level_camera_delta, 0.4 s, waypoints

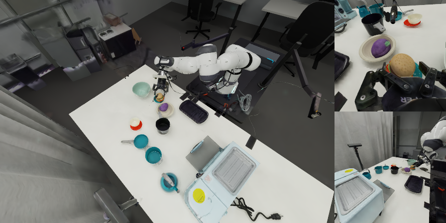R -80 937 746, -18 55 -82, -95 13 29, 88. Camera 990, -1 85 53, 100 1 0

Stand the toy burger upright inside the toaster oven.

R501500499499500500496
